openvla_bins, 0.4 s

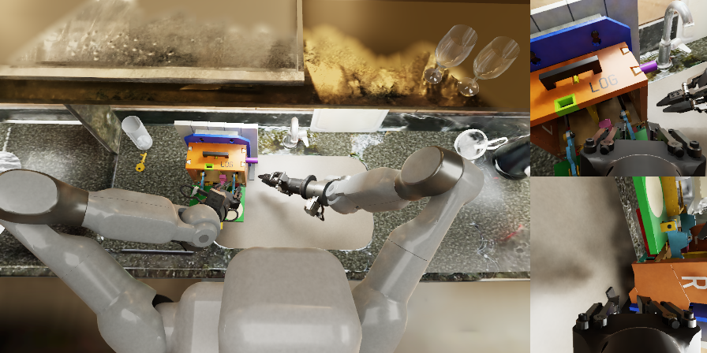R -9 8 1213, -77 -16 62, -45 -54 -70, 27. L -93 26 1104, 21 -35 91, 91 41 -5, 29. Camera 1217, 1 -33 -94

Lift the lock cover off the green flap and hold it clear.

128 128 128 128 128 128 79 120 132 120 121 144 182 84
